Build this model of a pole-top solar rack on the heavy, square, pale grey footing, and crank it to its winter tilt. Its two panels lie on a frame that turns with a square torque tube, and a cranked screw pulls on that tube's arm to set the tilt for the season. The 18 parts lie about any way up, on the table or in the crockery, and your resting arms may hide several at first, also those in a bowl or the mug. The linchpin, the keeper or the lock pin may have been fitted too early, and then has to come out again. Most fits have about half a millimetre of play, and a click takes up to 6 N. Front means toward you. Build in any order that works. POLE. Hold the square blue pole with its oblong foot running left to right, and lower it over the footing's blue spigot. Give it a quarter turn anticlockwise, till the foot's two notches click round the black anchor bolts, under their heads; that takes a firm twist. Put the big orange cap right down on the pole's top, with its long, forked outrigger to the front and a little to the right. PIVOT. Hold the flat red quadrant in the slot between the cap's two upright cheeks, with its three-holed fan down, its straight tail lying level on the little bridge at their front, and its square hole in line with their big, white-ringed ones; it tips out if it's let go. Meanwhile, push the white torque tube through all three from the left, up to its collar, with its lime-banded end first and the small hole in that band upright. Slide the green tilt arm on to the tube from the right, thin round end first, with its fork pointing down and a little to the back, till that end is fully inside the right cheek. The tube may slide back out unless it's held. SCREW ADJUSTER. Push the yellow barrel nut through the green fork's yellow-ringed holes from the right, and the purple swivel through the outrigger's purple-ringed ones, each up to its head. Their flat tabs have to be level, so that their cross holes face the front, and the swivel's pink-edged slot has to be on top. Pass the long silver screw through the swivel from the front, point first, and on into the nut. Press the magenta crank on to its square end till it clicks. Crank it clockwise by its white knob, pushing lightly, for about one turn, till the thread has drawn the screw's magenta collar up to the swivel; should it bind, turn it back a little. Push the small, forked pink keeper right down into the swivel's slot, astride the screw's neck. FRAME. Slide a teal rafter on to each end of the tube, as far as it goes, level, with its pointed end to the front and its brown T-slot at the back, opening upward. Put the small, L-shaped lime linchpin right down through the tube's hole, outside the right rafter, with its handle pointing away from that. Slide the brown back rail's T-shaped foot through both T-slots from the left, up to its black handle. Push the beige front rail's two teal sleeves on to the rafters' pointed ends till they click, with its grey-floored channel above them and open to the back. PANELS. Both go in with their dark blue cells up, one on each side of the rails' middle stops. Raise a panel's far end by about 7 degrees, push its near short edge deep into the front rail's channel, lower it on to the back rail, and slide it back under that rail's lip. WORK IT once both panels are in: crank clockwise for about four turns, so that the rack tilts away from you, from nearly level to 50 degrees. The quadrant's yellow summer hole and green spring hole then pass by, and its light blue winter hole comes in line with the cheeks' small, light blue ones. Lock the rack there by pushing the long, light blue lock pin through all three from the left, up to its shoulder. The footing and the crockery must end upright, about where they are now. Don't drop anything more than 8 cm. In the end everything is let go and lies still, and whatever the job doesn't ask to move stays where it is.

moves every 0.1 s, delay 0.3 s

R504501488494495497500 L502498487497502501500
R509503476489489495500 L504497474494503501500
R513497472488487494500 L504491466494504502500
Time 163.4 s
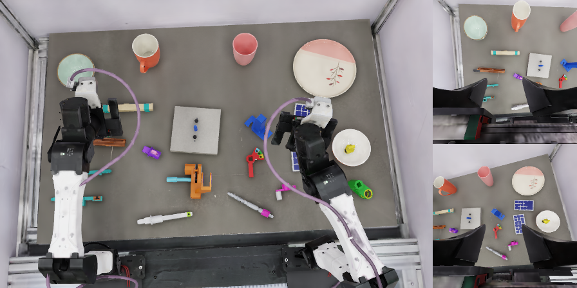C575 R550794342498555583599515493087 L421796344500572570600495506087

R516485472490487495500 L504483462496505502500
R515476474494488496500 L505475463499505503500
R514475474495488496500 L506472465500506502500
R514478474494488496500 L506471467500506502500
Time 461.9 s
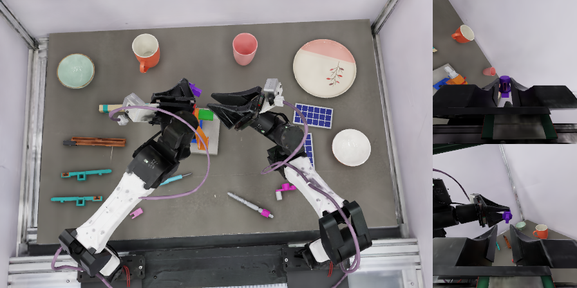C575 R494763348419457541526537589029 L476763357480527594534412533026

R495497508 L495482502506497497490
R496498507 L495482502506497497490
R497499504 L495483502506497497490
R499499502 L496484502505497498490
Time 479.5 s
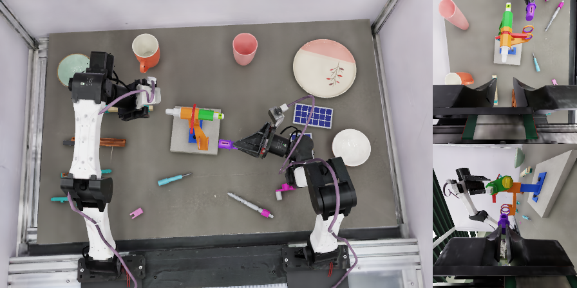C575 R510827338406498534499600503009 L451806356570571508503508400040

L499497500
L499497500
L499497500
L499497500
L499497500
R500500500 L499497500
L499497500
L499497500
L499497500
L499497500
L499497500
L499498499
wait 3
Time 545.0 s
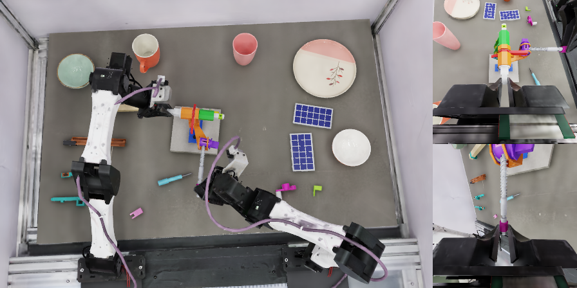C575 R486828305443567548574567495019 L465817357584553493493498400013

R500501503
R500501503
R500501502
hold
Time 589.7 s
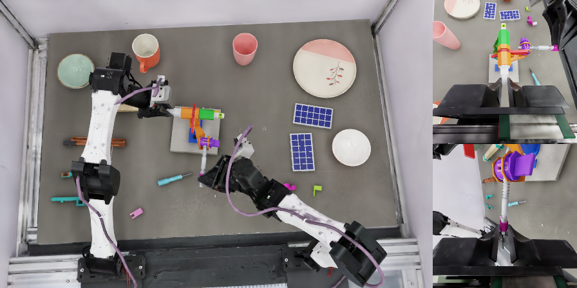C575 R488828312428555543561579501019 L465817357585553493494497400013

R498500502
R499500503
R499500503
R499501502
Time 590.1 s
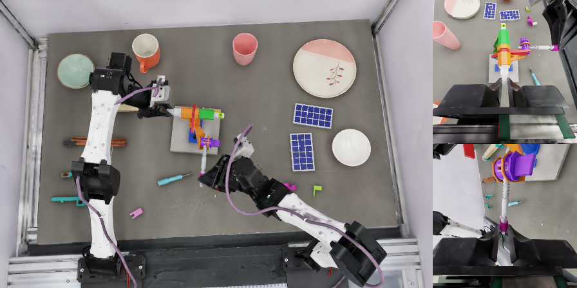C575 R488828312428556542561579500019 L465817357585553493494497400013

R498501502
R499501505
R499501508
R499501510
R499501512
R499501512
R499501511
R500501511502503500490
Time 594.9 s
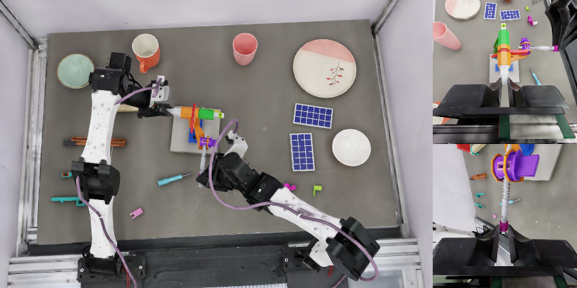C575 R487829312438567540574568501019 L465817357585553493493498400013

R501497495
R501497496
R501498496
R501498496
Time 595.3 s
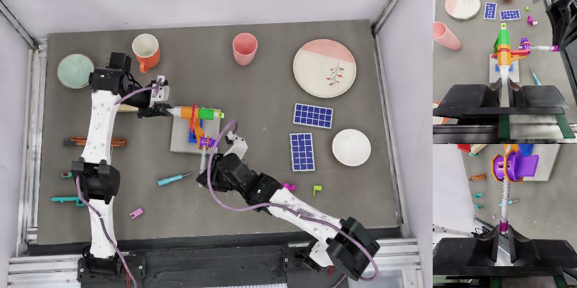C575 R487829312439568541575566502019 L465817357585553493493498400013

R500498496
R500499496
R500499497
R499500497
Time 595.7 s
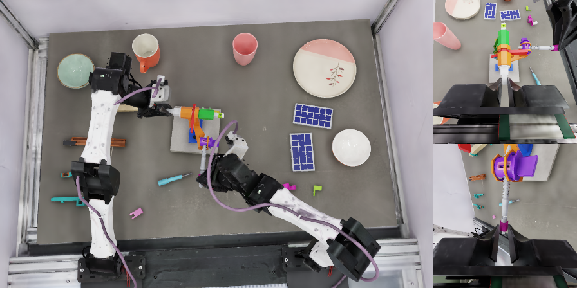C575 R487828312439568542575566501019 L465817357585553493493498400013

R499500497
R500501497
R500501497
R500501498
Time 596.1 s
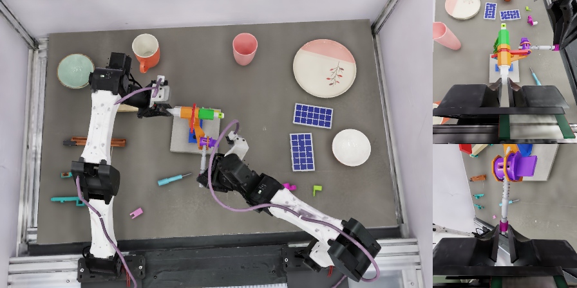C575 R487828312439568542575567500019 L465817357585553493493498400013

R500501498
R500501498
R500501498
R500501498
R500500500498499500490
R500499503
R500499503
R500500502
R499500502
R499501502
R499501502
R499501502
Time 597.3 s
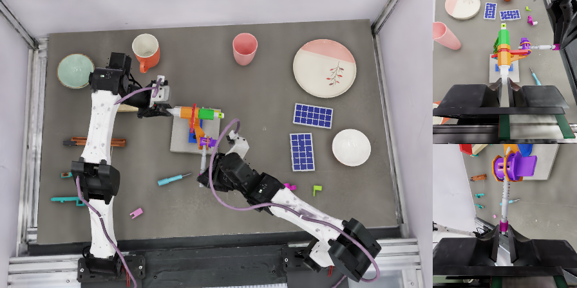C575 R488828312439568541574567500019 L465817357585553493493498400013

R499501502
R499501502
R499501502
R499502502
R499502502
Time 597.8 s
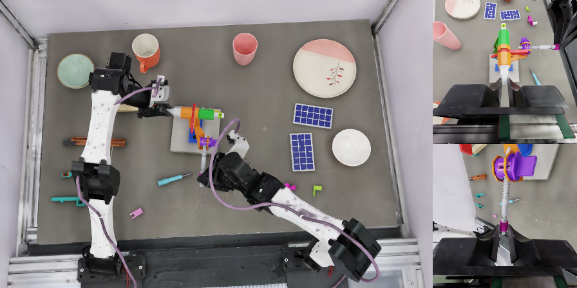C575 R488827312439568540574567500019 L465817357585553493493498400013

R499502502
R499502502
R499501505
R500502508
R500502510
R499502511
R500501511
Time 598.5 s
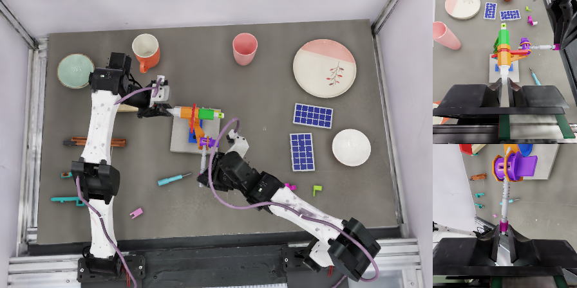C575 R487827312439569539574567499019 L465817357585553493493498400013

R500501511
R500501511503502499490
R500501511503503499490
R500501511503503499490
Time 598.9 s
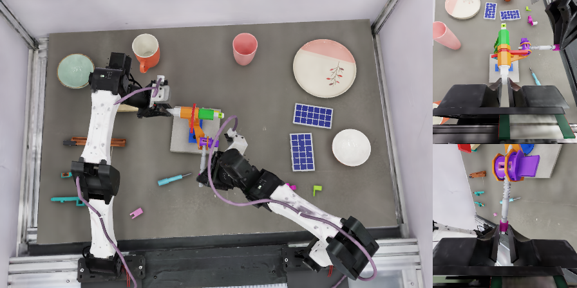C575 R487827312438569536574567500019 L465817357585553493493498400013

R500501510504503500490
R500500510504503500490
R500500510503503500490
R500500510503503500490
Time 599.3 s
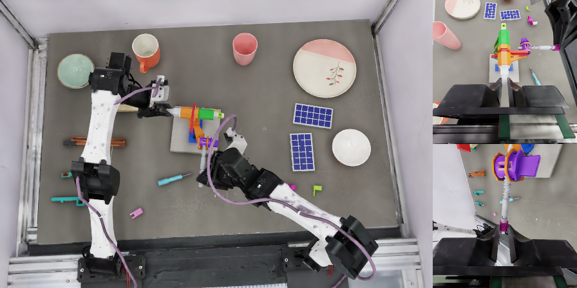C575 R487828312438570535575566500019 L465817357585553493493498400013

R500499510503503500490
R500498509503503501490
R501497509503503501490
R501497509503503501490
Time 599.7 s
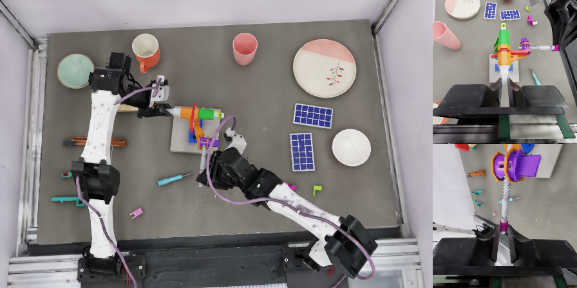C575 R487828312438570535575566500019 L465817357585553493493498400013

R501497509503503501490
R501497508503503501490
R501497508503503501490
R501497508503503501490
R500495508503503503490
R498494508504503505490
R498494507504503506490
R498494507504503507490
R498494506504503508490
R499493506503503509490
R499492505503504510490
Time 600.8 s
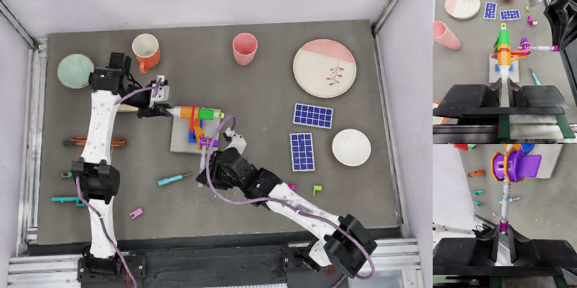C575 R487829312438570535575566501019 L465817357585553493493498400013

R499491505503504510490
R499490504502504510490
R499490504502504510490
R500489503501504510490
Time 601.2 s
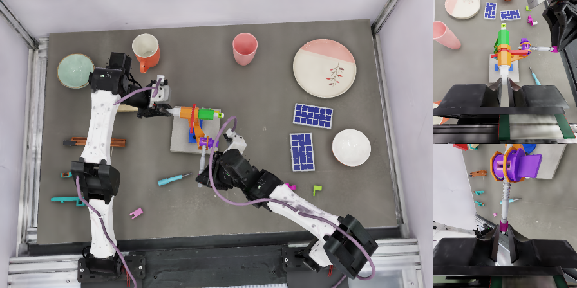C575 R486830312435567536572569502019 L465817357585553493493498400013

R500489503502504511490
R500489503501504511490
R500489502501503511490
R500489502501503510490
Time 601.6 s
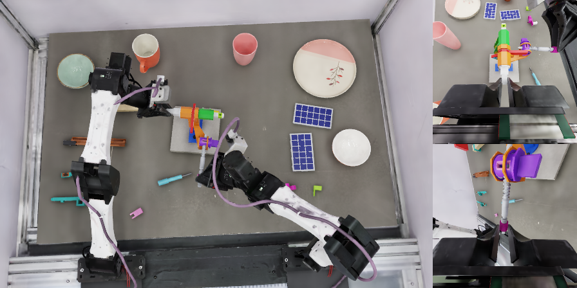C575 R486830312432564537569572502019 L465817357585553493493498400013

R500489501501503510490
R500489501501503510490
R500489500501503510490
R500489500500503510490
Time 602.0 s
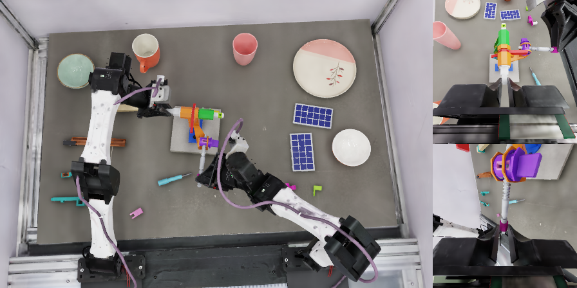C575 R486830312429560537566576502019 L465817357585553493493498400013

R500489499500503510490
R501489499500503510490
R501489498500503510490
R501489498500503510490
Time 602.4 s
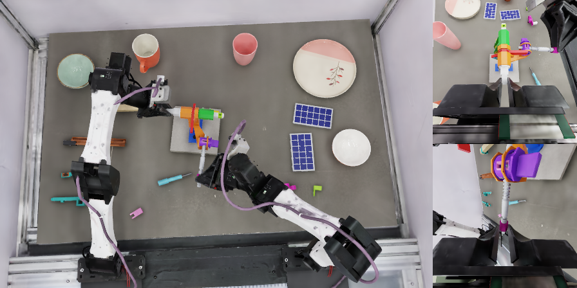C575 R486830312427557538562578503019 L465817357585553493493498400013

R501489497499502510490
R501489497499502509490
R502489497499502509490
R502489496499502509490
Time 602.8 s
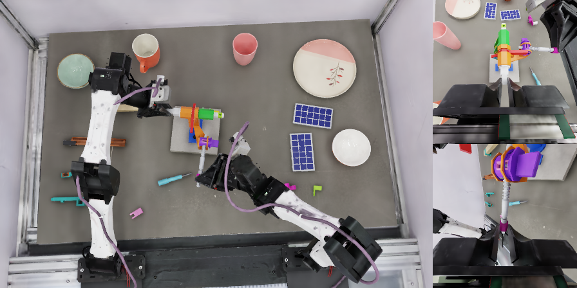C575 R485830312425553539558581503019 L465817357585553494493498400013

R502489496499502509490
R502489495499502509490
R502489495499502509490
R503491494498502509490
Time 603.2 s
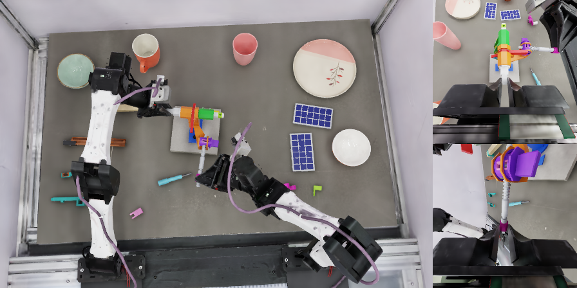C575 R485829312423550540555583503019 L465817357585553494493498400013

R504493494498501508490
R504493493498501507490
R504493493497501505490
R503493493497501504490
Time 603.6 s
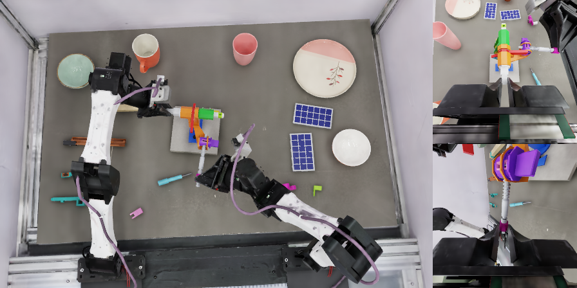C575 R485829312421546541552586503019 L465817357585553494493498400013

R504493493497501504490
R504493494497501504490
R504493494497501504490
R503495494498500503490
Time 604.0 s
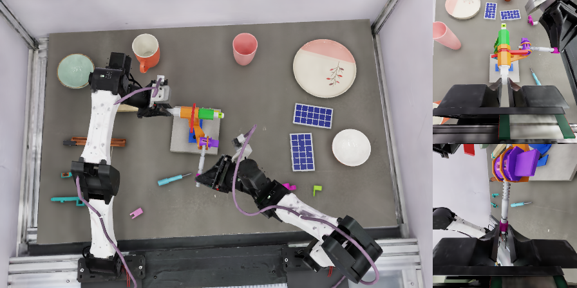C575 R485829312421545541550586503019 L465817357585553494493498400013

R501496494
R500498495
R499499495
R499500495
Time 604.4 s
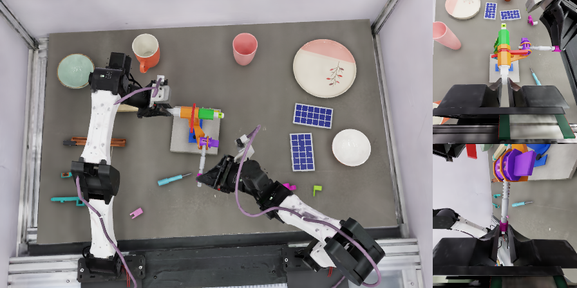C575 R486828312420544542548588500019 L465817357585553494493498400013

R499501495
R499501495
R498501496
R498501496
R499501497
R499501498
R500501498
R499501498
R500501498
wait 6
R499500499500498500490
R499500499501497501490
R500501500501497501490
R500503500501497501490
R499502500
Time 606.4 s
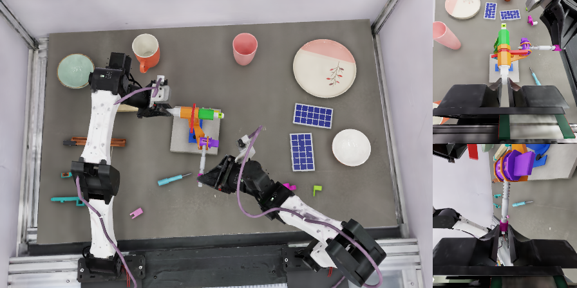C575 R487827312420543542548588500019 L465817357585553493493498400013

R498502500
R498502499
R498502499
R497502499
